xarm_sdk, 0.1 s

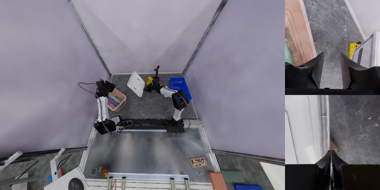R 375 29 136, 45 69 -56, -32 -46 -83, 3. L 323 347 274, 82 6 -57, 49 -58 65, 34. Camera -164 12 955, 49 4 -87, 1 -100 -4
right.set_servo_cartesian([375.4, 29.1, 136.1, -124.3, 0.7, -33.5])
right.set_gripper_position(32)
left.set_servo_cartesian([322.9, 347.1, 273.8, 131.3, -30.5, 69.8])
left.set_gripper_position(338)

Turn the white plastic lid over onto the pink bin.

right.set_servo_cartesian([367.0, 29.3, 192.9, -107.3, 1.7, -24.4])
right.set_gripper_position(0)
left.set_servo_cartesian([325.7, 312.6, 286.3, 119.2, -21.7, 69.1])
left.set_gripper_position(329)
